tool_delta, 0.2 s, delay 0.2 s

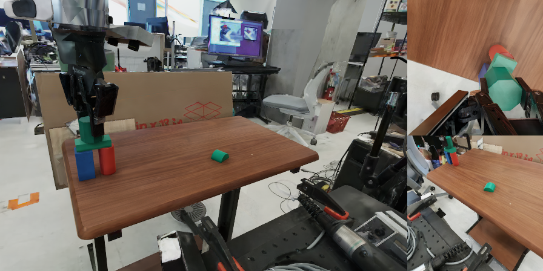R -194 173 401, 0 100 0, 80 0 -60, 38. Camera 275, 3 40 92, 100 -8 0

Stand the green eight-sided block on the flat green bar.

R500500499500500500470
